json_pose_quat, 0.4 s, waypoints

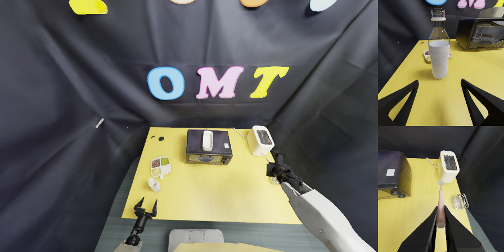R 451 -409 331, 70 -27 -67, -19 -96 18, 13. L 321 322 78, 96 -17 -20, -17 -99 0, 89. Base. Camera 161 59 995, 66 0 -75, 0 -100 0
{"right": {"position": [0.451, -0.409, 0.331], "rotation": [0.122, 0.911, -0.055, 0.389], "gripper": 0.013}, "left": {"position": [0.321, 0.322, 0.078], "rotation": [0.054, 0.773, -0.068, 0.628], "gripper": 0.089}, "base": [0.000, 0.000, 0.000]}

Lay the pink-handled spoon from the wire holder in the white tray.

{"right": {"position": [0.506, -0.268, 0.338], "rotation": [0.110, 0.878, 0.011, 0.465], "gripper": 0.000}, "left": {"rotation": [0.053, 0.773, -0.068, 0.628], "gripper": 0.090}}
